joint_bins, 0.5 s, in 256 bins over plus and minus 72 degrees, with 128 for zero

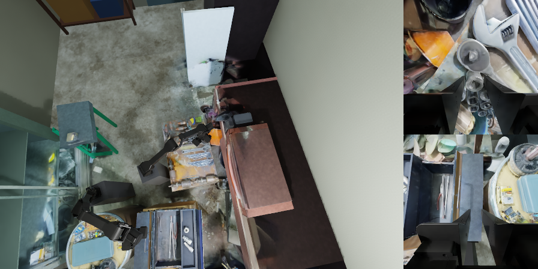R joints -139 118 112 -72 21 57, 373 39 287, 38 -16 -91, -33 -94 2, 20. L joints -79 158 127 -61 0 74, -97 691 32, 1 -3 -100, 45 -89 3, 37. Camera 292 529 1458, -28 12 -95, 41 91 0

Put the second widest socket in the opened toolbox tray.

128 128 128 128 128 128 60 128 129 131 126 128 128 0
